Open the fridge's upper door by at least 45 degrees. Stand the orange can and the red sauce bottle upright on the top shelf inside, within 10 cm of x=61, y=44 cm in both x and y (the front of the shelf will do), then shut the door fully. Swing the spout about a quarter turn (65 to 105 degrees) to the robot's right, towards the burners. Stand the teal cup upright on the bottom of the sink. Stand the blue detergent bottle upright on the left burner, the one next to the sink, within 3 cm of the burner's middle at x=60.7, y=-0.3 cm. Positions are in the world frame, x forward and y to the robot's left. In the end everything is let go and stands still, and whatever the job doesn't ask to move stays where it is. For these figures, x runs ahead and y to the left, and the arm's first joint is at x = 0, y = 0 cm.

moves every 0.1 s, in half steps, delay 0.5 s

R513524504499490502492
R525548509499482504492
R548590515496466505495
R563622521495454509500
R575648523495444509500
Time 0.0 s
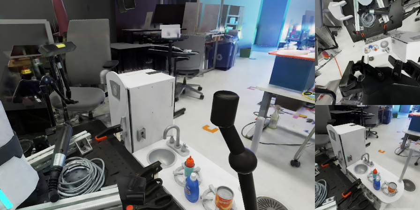C524 R480495370516599501468504595087e367438307

R580660524493440511500
R583666523493438509500
R582666525493438509500
R580666524494438507500
R579666522495436505500
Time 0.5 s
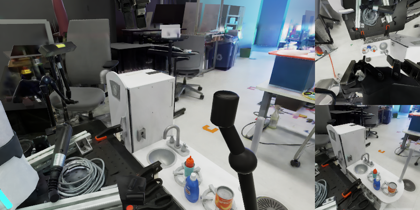C524 R487509372513599504451503587079e376433310

R579666522495436505500
R581666522496438505500
R582666527499438504500
R584668527501438504500
R584670525501438502500
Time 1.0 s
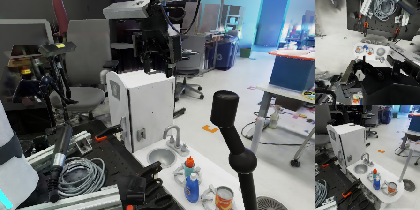C524 R500540376506600505422502563079e401426321

R587672524503438503500
R587674522504436501500
R585676522506436502500
R583678521508438500500
R581680522510440501500
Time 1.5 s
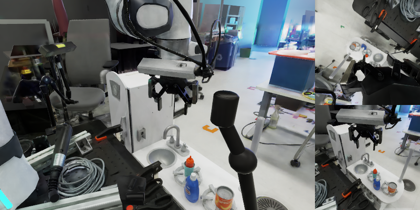C524 R511570379501600506404499528079e429430339

R575680523513444499500
R572680524513448499500
R560662523511458497500
R548644522509468496500
R536594520507480496500
